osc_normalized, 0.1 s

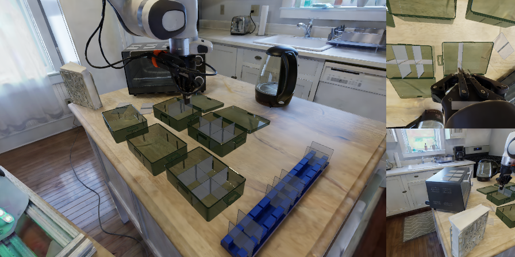R 557 -187 78, 5 3 -100, 28 96 5, 2. Camera 9 -560 384, 71 45 -54, 52 -85 -4

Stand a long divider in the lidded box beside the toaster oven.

[0.002, 0.003, -0.001, 0.000, -0.002, -0.005, 1.00]
